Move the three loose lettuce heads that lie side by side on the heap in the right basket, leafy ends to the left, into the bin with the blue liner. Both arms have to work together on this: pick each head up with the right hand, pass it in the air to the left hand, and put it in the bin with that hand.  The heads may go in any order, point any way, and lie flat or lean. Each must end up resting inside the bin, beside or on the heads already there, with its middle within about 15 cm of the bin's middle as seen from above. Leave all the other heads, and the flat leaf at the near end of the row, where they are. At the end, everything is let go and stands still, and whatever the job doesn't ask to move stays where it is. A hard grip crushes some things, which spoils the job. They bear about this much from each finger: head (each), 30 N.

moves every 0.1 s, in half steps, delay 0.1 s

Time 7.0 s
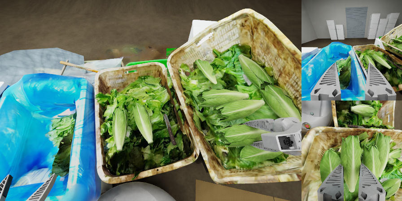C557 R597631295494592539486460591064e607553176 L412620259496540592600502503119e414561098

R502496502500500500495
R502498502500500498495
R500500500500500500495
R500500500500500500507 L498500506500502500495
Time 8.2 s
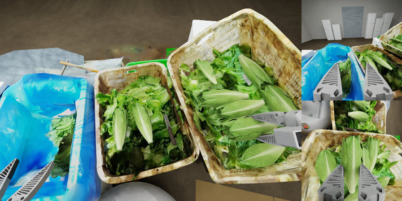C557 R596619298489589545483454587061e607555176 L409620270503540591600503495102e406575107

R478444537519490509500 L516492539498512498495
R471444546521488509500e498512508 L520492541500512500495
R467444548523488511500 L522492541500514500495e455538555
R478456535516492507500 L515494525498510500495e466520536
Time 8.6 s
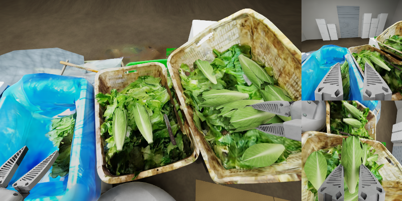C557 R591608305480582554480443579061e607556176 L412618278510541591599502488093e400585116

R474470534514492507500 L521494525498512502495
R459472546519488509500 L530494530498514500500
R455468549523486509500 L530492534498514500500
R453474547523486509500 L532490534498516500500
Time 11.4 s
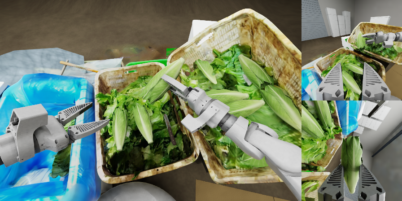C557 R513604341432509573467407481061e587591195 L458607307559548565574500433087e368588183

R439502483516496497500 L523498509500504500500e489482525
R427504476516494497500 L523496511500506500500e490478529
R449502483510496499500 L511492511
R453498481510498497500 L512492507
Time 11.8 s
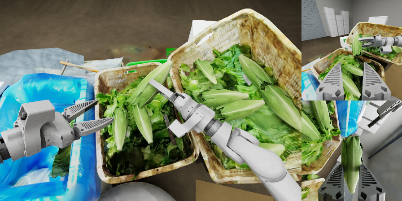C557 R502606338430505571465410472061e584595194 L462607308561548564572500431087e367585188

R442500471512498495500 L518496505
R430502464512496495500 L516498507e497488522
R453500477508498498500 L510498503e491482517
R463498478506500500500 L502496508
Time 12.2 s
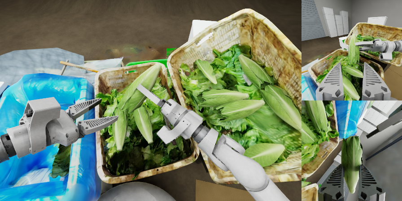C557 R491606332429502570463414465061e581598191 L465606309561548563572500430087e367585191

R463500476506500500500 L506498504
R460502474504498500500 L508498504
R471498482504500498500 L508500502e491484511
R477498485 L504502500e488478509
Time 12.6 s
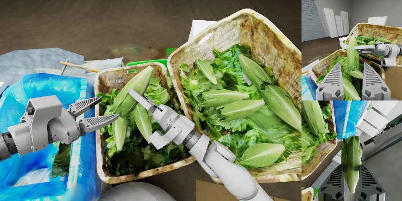C557 R484606328428501570462416461061e579600188 L466605310561547563572500430087e367583192

R479498485502500500500 L498498504
R483500487
R485498491502500500500
R488498493 Le490484505
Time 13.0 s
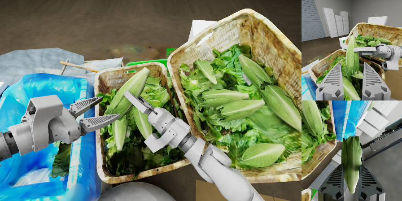C557 R481606326428500570461417460061e578600187 L466605311561548563572501430087e365581193

R490498493 Le488480505
R490500493502498500500 L496500504
R489500491
R492498492
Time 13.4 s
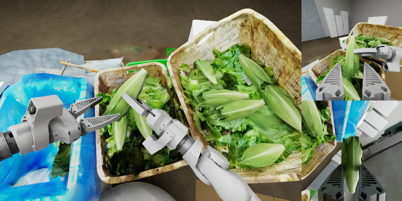C557 R479606324428500569460418459061e578601186 L466605311561548563572501431087e364579193

R494496496
R496498498
R496498498e492506496
R496498498e492506496
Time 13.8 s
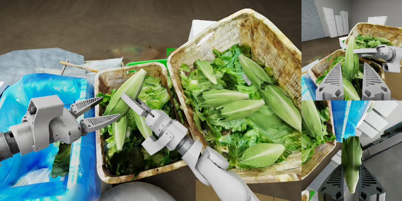C557 R479606324428500569461418459061e578601186 L467605310561548563572501430087e364579193

hold
hold
hold
L515512513498500500495
L530522526498500500495
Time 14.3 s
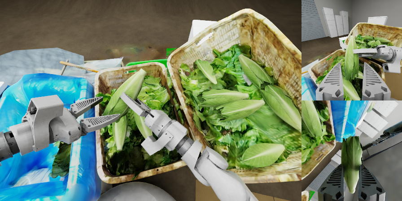C557 R478606324428500569461418459061e577601186 L467606311561548563572500430086e364579194

L520510527502498500495
L515504523502498500495
L517510521500500500495
L515508521500500500495
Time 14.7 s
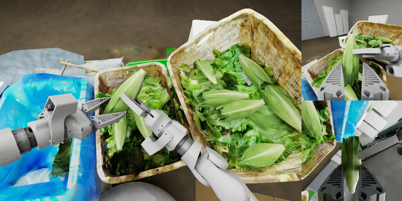C557 R478606324428500569461418459061e577602186 L471610314561549563572500430077e367581199

L513504517502500500495
L509502512502500500495e501494512
L507502510500500500495e501492512
L505502510500500500495
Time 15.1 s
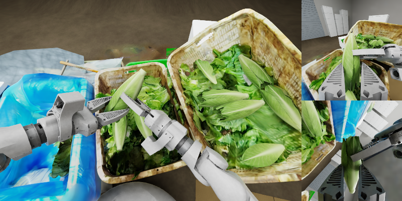C557 R478606324428500569461418459061e577602185 L474612318561549563572500430068e369581202

L506502508500500500495
L508504508500500500495
L510504505500500500495
L510504505500500500495
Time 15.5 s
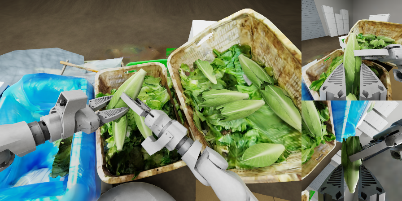C557 R479606324428500569461418459061e577602185 L475612320560549563572501431061e369580204

L508504502500502500495
R496498496 L504502500498504498495
R494496494 L498498494496504496507
R494496494 L498498494
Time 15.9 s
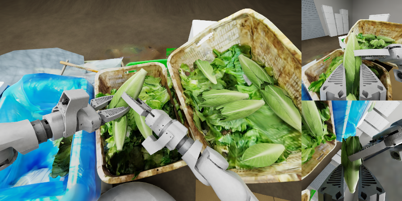C557 R479606324428500570460418459061e577602186 L475613320561549562572500430058e370580205

R496498496 L500500494
R496500498 L502502496
L502502496
L502500496
L502500496
L502500496
L504500496
R498500498500500500540 L502500496
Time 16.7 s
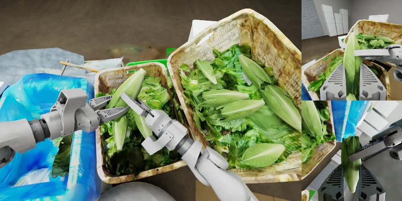C557 R479606324428500570460418459061e577602186 L475613320562549562571499430058e369580205

R498500498500500500540 L502502496
R502504500500500500526 L502502496
R504504500500502500507
R514504493
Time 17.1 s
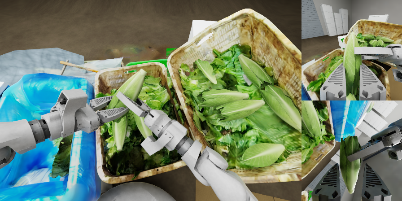C557 R478605323428499569461418458102e577601185 L475613320562549561571498430058e369580205

R521500485
R543494478 L484502499
R554490471 L468506498
R565488482494500498500 L450510499
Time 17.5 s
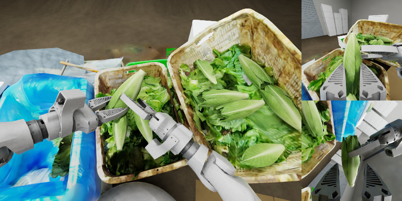C557 R483604320428499570461418458103e581599182 L473613319562549561571498429058e368579203

R568484494488502499500 L438514497
R558484499490502497500 L442514497
R550490505486502497495 L438516493498494502500
R553486517482502499495 L429514490498490502500
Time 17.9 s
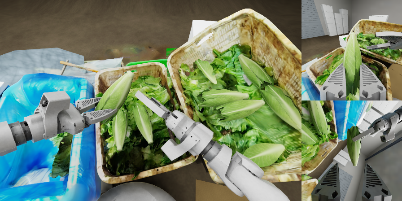C557 R496600320429504571460415465102e590592179 L462614319562549562571498430058e363575197

R553480521482502499495 L431516486496490502500
R537488516488502497495 L457516488496494500500
R537488518488504497495 L455514486496494500500
R547484525482506499500 L441508485496490502500
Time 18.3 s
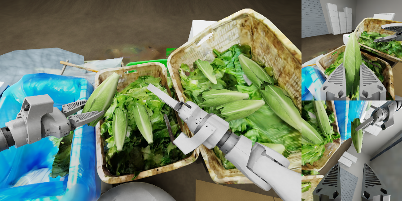C557 R505597323431512571460412476094e595585182 L449616317557551565576498435058e360572189

R556480531480506499500 L431514484496486502500e493500454
R539484520488504499500 L455518484496490502500e498506468
R539484520490504497500 L455522482492490502500
R545488522482506497500e503490522 L437514483492486502500
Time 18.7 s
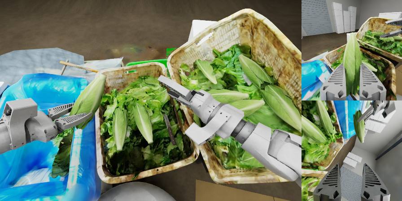C557 R513595327433521571459409488093e598580185 L438617315552552568580497441058e358571181

R556482527482508497500e501490526 L427516482492484502500
R535484518490504501500 L455518482494490500500
R537488516488506501500 L455518482492488500500
R547492517482508499500 L439514481492482500500
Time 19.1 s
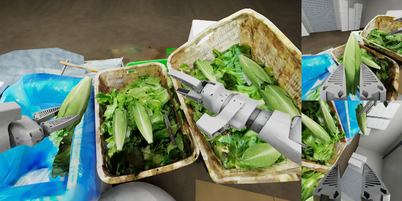C557 R522593331436529571459409500093e598578189 L426618312545555570585496448058e357571175

R555490521482510497500e499490526 L429516480490480501500
R537490516490506499500e493506520 L457516482492488500500
R533488512490506501500 L453516485492488500500
R545494512484510499500 L439514481490482501500
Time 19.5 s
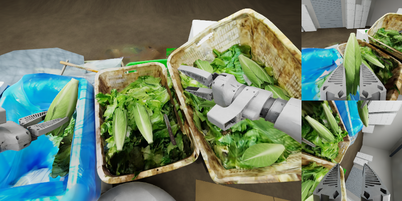C557 R531593334440538570458410513093e599576193 L414619309537559572591494458058e358572170

R555494515482512497500 L427518480488478501500
R541494512490508499500e493504518 L455514484492486498500e493482482
R543492512490508499500e491510519 L453516485492486498500e489472481
R546500507484510499500 L433520484490482501500
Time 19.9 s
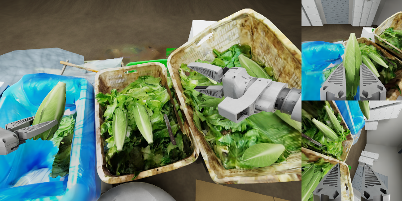C557 R539593335445547569458413526093e599573196 L404621306530563572595490469058e358572167

R553496509484512499500 L425524480488480499500
R540494508490510499500 L451520483492486498500
R540498506490510499500e495504512 L453522485492486498500e489470487
R550506503486514499500e493506516 L443528481488482497500e485458487
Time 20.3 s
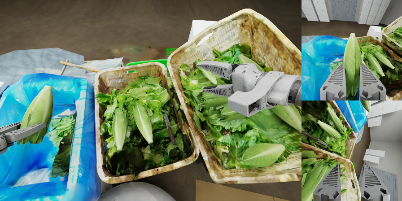C557 R548595336450554567459417537093e599572199 L392624303522567571597488481058e357570164

R552500505484516501500 L423532480488480499500
R536498504490510501500 L449522487492486500500
R540498504490510499500 L457530484490486499500
R550508497486514497500 L451542483488484497500e492474496
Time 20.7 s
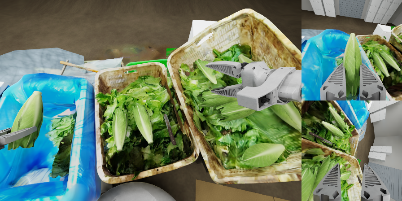C557 R556596336456561566462421548093e599572201 L381629300516572568599485493058e356565162

R560504499486516497500e501490510 L439548481488482497500e490468495
R540502500490510497500e499496510 L453534487492486498500
R538500500492512498500 L465540490494488498500
R548508495488516499500 L465552492492486496500
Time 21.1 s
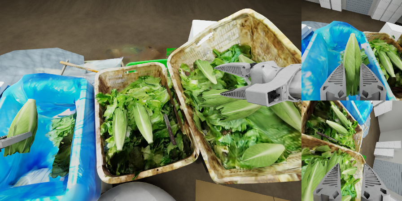C557 R566598335463568563465427558093e599570203 L373637296511576564598483504058e355562162

R558512491486516497500 L457564490490482497500e499496510
R540506496490512497500 L470538498494488496500e496490508
R542506494492512496500 L478544497496490498500
R553512489490516497500 L484560497494488496500
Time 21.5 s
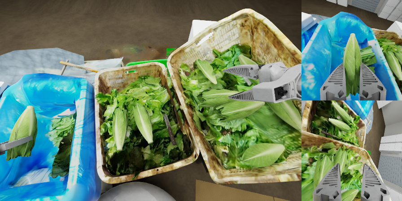C557 R574601333470574560469433567093e600568203 L367648294508579560597481513058e355562163

R563516484486518497500 L480568499492486496500
R543510490490512499500e510478495 L480540505496490498500
R542508492494512496500e512478491 L486540507
R557508489492514494500 L490560505
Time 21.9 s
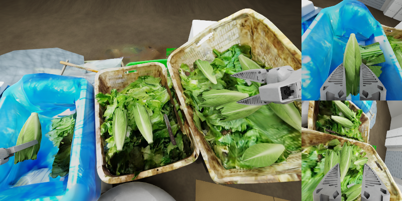C557 R584605330477579557474439575093e601565203 L364659293505582557596480520058e355565166

R561518483490516495500 L496568502
R545510489494512496500 L494540506
R537510488496508496500 L494532506
R537512488496508496500 L496536506
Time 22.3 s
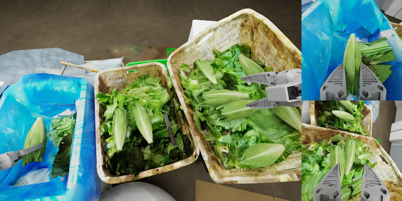C557 R593607328483582554479444580093e602563202 L364671293505582557596480521058e356568168

R535512488496508498500 L498536504
R532508490496508498500 L496526506
R526506493496506498500 L496522506
R516502495 L498512506
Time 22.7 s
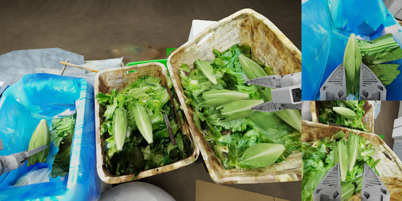C557 R598610326487584552482446582093e603562201 L364678293505582557596479521058e357570169

R514502497 L498508504
R516502497500502498500 L498510504
R516502497 L498512502
R514500497500504498500 L498510504
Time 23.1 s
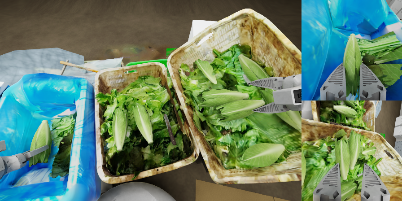C557 R600611325488585552483447583093e603562200 L364680293505582557596479521058e358571170

R514502497 L498510504
R512502497 L498510504
R514500497500502498500 L498508504
R510500497 L498504502
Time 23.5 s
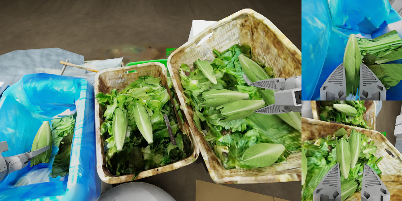C557 R602611324489585551483447583093e603562200 L364682293505582557596479521058e358572170

R506498500
R506498500
R506498502
R506498502
R504498502
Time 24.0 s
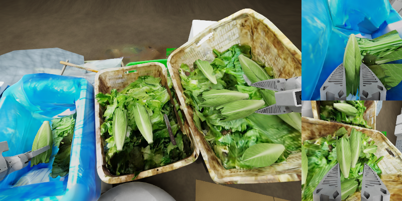C557 R603611324490585551483448584093e603562199 L363683294505582557596479521058e358572170

hold
hold
L500506500
L500510500
L500506502
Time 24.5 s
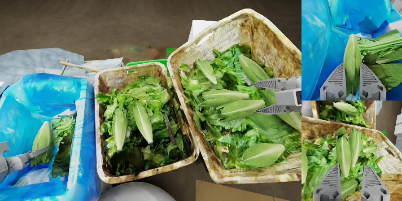C557 R603611324490585552483448584093e603562199 L363683293505582557596479521058e358573170

L500504504
L500508504
L500500500
L500500500
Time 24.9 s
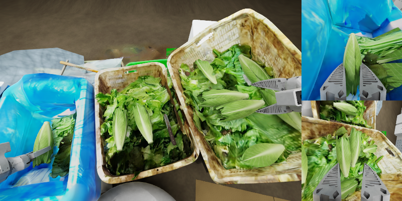C557 R603611324490585551483448584093e603562199 L364685293505582557596479521058e359573171

hold
hold
hold
hold
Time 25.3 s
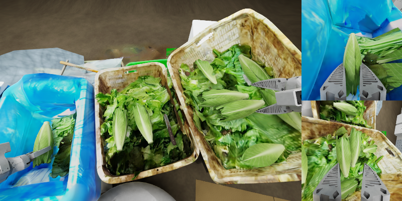C557 R603611324490585551483448584093e603562199 L364685293505582557596479521058e359573171

R500508492498500500495 L500500500500500500523
R499516484496500500495 L500498500500500500523
R497534480490500499495 L500498500500500500513
R495548482486500499495
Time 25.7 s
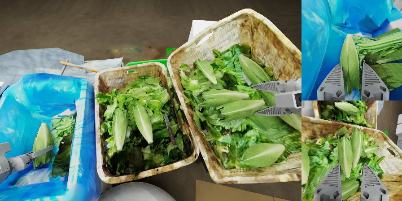C557 R603614322490587549483450585087e603562199 L364685293505582557596479521079e359573171

R496548498486500499495 L500490500
R497542512488498499495 L500482500
R491528521494498500495 L500476496
R489522523 L500472494
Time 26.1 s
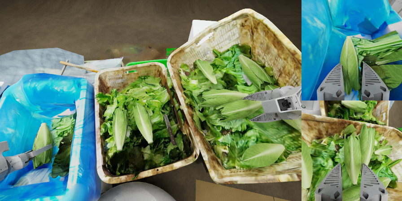C557 R603626320492592539481460590080e600566205 L363682294505581558595479521080e358572170

R493522516500500500495e499494510 L502464492
R495520512500500500495e502488506 L502458492
R505498514502502500495 L502450492
R502500508500502502495 L500444492
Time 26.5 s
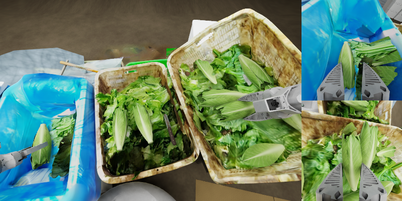C557 R602631323492592539481461590073e599567208 L363673295505581559595479521080e357569168

R498504506500500502495 L500442492498504502500
R498504504500500500495e506490498 L502440494498506504500
R498504502500500500495e508488496 L504440494500508504500
R504496502500502500495 L504438496500510504500
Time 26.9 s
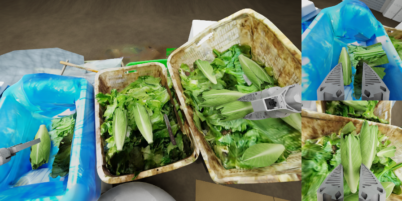C557 R601632324491592539481460590067e599566208 L363661295505581559596479520080e355565166

R502498500500502500495 L510442493500510504500
R502498500500502500495 L512438497502512506500e495482490
R500498500500500500495 L518442497502512506500
R500500498500500500495 L524442501502512504500
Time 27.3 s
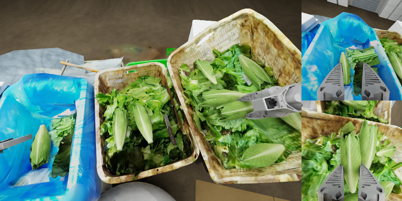C557 R602632324492592539481460590062e599565208 L364645296507579561598482512080e354560164

R500500498500500500507 L530444502504512506500
L534446504504514506500
Re506488496 L544452502504514506500e492466498
Re508488496 L548454505506514506500e492464500
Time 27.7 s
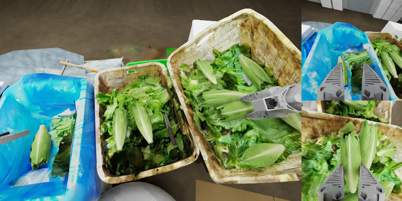C557 R602632324492592539481461590062e599565208 L369634297509577563599485504080e353558163

R498486502 L552462505506514506506
R498474502 L556464507506516504506
R497454510506498504500 L559464511506516504500
R495438514510496505500 L561464513508516504500
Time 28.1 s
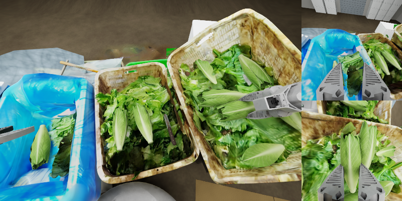C557 R602629324491592539481460590062e600563208 L381625299514574566599488492085e352553164

R491430519514492505500 L559470511508516502500
R483428525518490507500 L555476509508514502500
R485438523516490507500 L544482508506510502500
R479448521516490507500 L542484508506510502500
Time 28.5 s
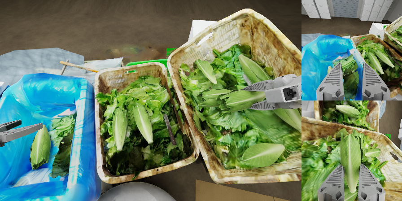C557 R599616328485587547479451584062e602559206 L391619301519571568598491482085e352552165

R470444532521490509500 L542482508506512502500
R464446532521488509500 L546482507506512502500
R477470517510492505500 L528488504504506502500
R469476520512492507500 L528488506504508500500
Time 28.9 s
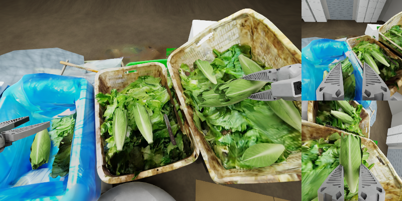C557 R593606334477580556476440576062e603558205 L400616302524569569596492475085e352551166

R450468533521488509500 L538486508506510500500
R446470533523488509500e490526503 L544486508506512502500
R441482527521486509500e486538501 L548486507506512502500
R427510522519484509500 L551484509508514500500e501508514
